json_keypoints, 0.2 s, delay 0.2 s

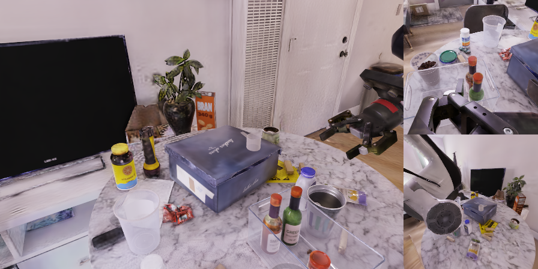R 423 13 274, 45 76 -47, 86 -52 -1, 88. Camera 267 592 577, 65 -61 -45, -70 -71 -3
{"arm": {"points": [369.4, -78.0, 330.3, 377.2, 40.7, 274.1, 469.7, -15.0, 273.1]}}

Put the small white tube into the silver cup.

{"arm": {"points": [369.7, -78.9, 329.6, 377.5, 39.7, 273.3, 469.9, -15.6, 272.4]}}
